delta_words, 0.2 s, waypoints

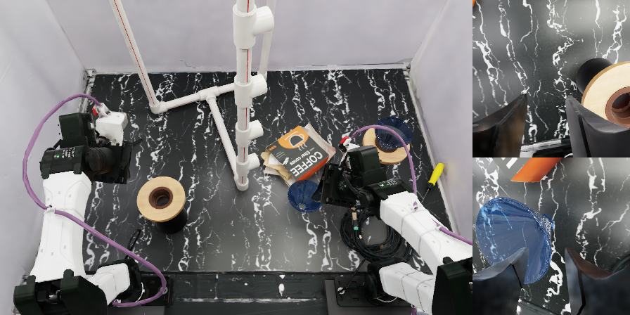R 209 893 399, -37 80 47, 91 41 3, 38. L -303 785 421, 10 83 54, 98 0 -17, 40. Camera 976, -2 86 50, 100 2 0

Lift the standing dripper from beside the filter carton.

R right 2 down 2 away 1 cw 2 open 1 L right 0 open 1
